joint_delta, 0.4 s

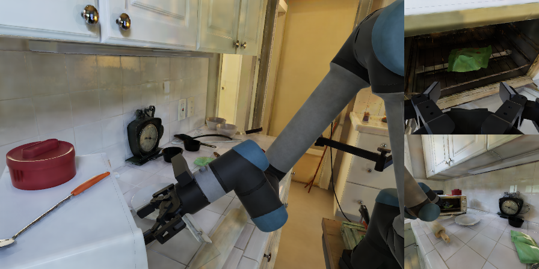R joints -196 -69 131 -206 -68 -16, 617 59 110, 82 16 -55, 19 -98 0, 85. Camera 511 505 469, -3 -95 -31, -100 1 6

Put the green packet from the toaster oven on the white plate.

R534531458514455527499
